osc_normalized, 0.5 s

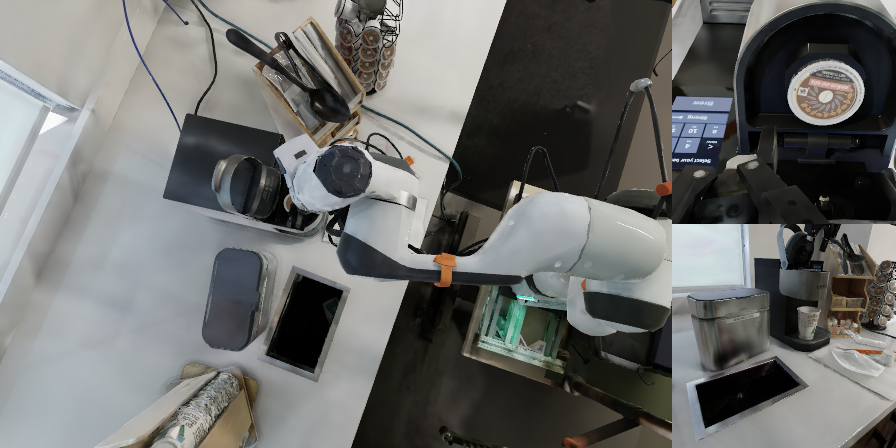R 700 60 359, 29 3 -96, -10 100 0, 64. Camera 579 167 1163, 3 -10 -99, -95 -32 0

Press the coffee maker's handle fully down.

[-0.018, 0.000, 0.054, 0.003, -0.059, -0.001, -0.45]
